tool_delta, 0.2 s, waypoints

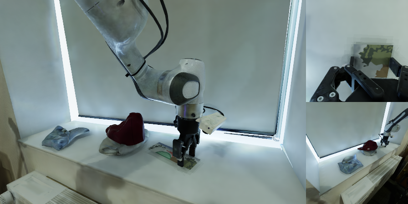R 103 323 487, -5 100 1, -68 -2 -74, 75. Camera 339, -1 21 98, 100 5 0

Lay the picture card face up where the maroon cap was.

R507491509502504500489
